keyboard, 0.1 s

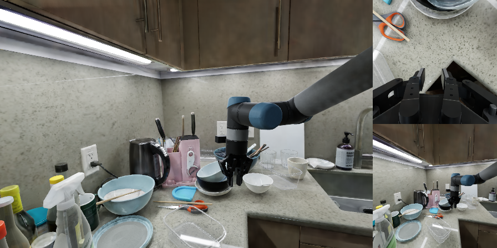R 164 309 622, -6 100 -3, 94 6 32, 28. Camera 441, -1 15 99, 100 4 0

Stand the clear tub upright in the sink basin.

> a20 f3 s16 q4 j1
